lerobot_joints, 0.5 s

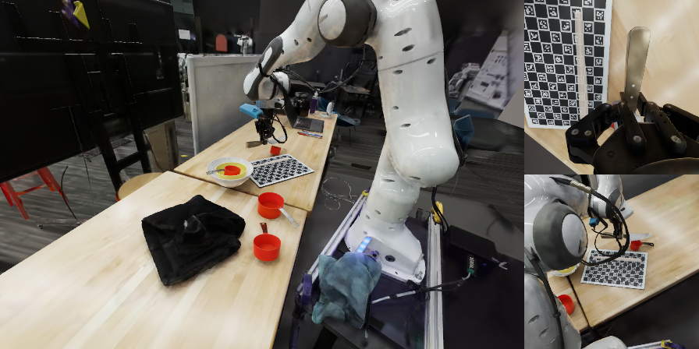R joints 16 25 -37 -113 17 133 79, 573 -199 81, -2 -3 -100, 95 -33 -1, 23. Camera 32 588 474, 48 -71 -52, -80 -60 8
{"j1.pos": 16.1, "j2.pos": 25.3, "j3.pos": -36.6, "j4.pos": -113.5, "j5.pos": 16.6, "j6.pos": 133.0, "j7.pos": 78.8, "grip.pos": 25}

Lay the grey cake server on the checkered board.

{"j1.pos": 28.3, "j2.pos": -2.3, "j3.pos": -41.6, "j4.pos": -148.7, "j5.pos": -4.9, "j6.pos": 147.3, "j7.pos": 100.8, "grip.pos": 0}
